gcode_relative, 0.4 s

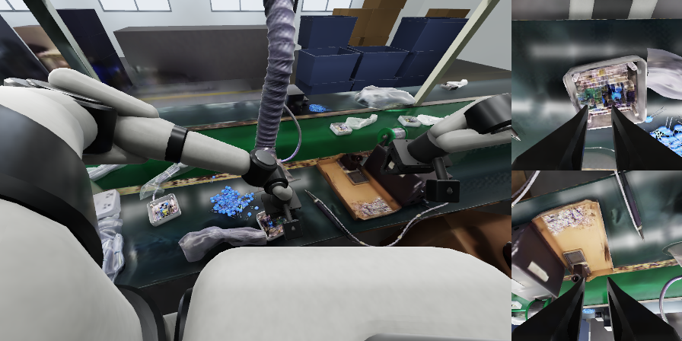R 353 -296 226, 29 0 -96, 2 100 0, 26. L 316 -15 52, 0 -1 -100, -21 98 -1, 26. Base. Camera 63 60 529, 69 -1 -72, 0 -100 1

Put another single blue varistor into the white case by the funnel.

T1 G91 G1 X0.0 Y0.0 Z0.0 A0.0 B0.0 C0.0 S26.1
T2 G91 G1 X-36.8 Y33.1 Z57.2 A-0.2 B-0.3 C-0.2 S26.7
